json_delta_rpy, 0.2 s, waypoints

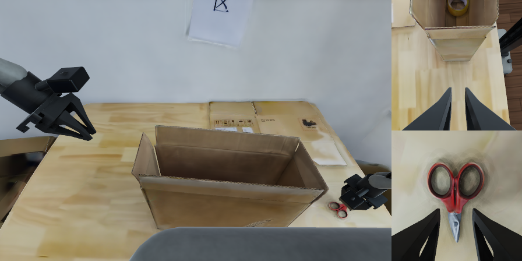R 343 -470 24, -6 11 -99, 89 45 0, 36. L 331 276 381, -5 -57 -82, -100 9 0, 14. Base. Camera 66 62 671, 69 -1 -72, 0 -100 1

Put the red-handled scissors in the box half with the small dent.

{"right": {"position": {"x": 0.0, "y": 0.0, "z": -8.0}, "rotation": {"roll": -0.6, "pitch": 0.0, "yaw": -0.2}, "grip": 0.39}, "left": {"position": {"x": 0.0, "y": 0.0, "z": -0.2}, "rotation": {"roll": 0.8, "pitch": 0.3, "yaw": 0.0}}, "base": {"forward": 0.0, "left": 0.0, "turn_left": 0.1}}
